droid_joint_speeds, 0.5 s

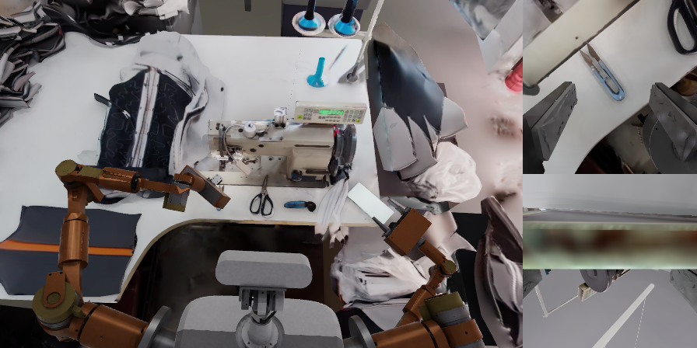R joints 119 -91 -31 -80 95 91 83, 428 -436 36, 67 74 4, -74 67 0, 84. L joints -12 57 -14 -118 -62 87 -61, 435 166 121, 26 -19 -95, -61 -79 0, 46. Camera -5 9 1235, 42 0 -91, 5 -100 2

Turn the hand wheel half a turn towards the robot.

[0.20, 0.22, -0.17, -0.02, -0.06, 0.08, 0.32, 0.00, 0.00, 0.00, 0.00, 0.00, 0.00, 0.00, 0.00, 0.45]
